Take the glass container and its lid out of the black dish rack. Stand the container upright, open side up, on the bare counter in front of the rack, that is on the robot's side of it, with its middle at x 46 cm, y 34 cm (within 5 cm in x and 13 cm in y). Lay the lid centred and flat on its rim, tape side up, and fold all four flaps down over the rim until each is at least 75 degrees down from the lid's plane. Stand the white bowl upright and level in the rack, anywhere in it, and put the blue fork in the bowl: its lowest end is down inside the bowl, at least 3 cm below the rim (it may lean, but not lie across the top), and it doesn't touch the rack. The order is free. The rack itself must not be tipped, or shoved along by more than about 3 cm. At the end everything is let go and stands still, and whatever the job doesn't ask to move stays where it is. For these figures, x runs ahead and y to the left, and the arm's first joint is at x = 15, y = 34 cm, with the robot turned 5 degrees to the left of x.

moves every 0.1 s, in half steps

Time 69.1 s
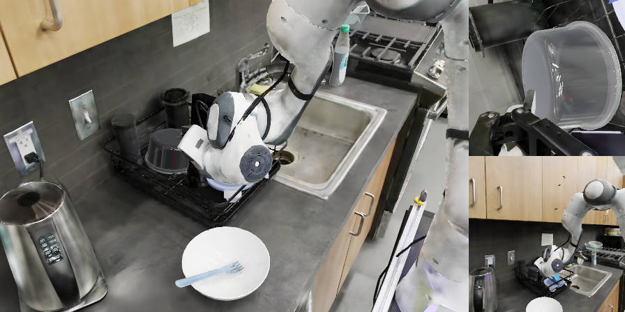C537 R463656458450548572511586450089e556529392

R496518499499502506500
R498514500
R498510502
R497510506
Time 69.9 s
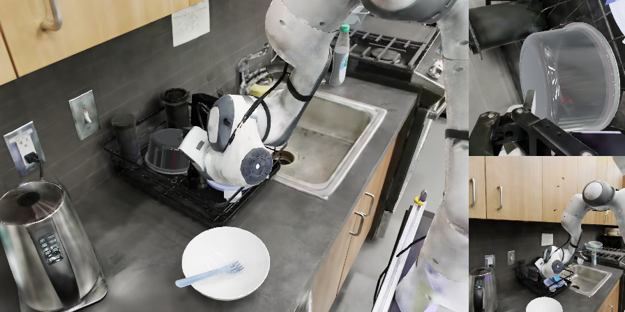C537 R463657459449548572510586450089e555530393

R487512514
R488512510
R490512508
R491512506
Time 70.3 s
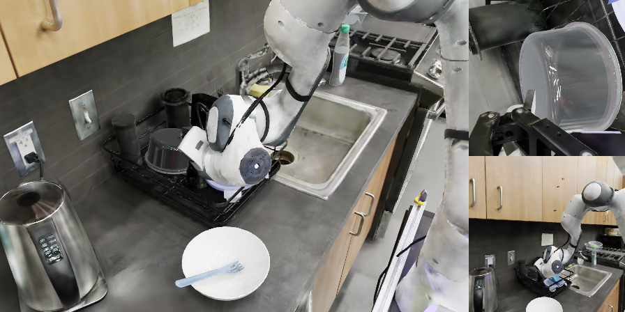C537 R462657459449547572510586450089e555530394

R491510506
R491510506
R493508507
R495506505
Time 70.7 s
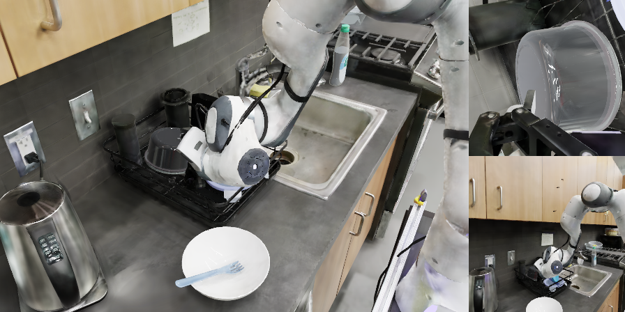C537 R461658460449548572509586450089e554531394

R497504506
hold
hold
R501498494
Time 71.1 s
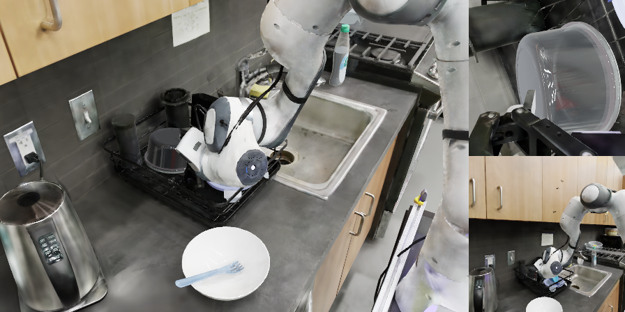C537 R461659461449547572509586450089e553532395

R503496494
R503496496
R505496497
R504496499
R504496499
R504496499
R504496499502502500460
